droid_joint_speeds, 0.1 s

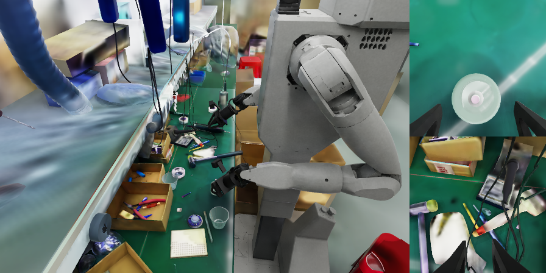R joints 34 -47 14 134 -50 -30 -36, 362 -223 150, 74 11 -66, 15 -99 1, 26. L joints -42 2 -4 -126 -36 35 45, 278 116 47, 48 -38 -79, -63 -78 0, 72. Camera 228 883 840, 12 -82 -56, -99 -15 0

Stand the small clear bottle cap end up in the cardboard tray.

[0.00, 0.00, 0.00, 0.00, 0.00, 0.00, 0.00, 0.71, 0.09, 0.02, -0.04, 0.10, 0.02, 0.02, -0.06, 0.18]
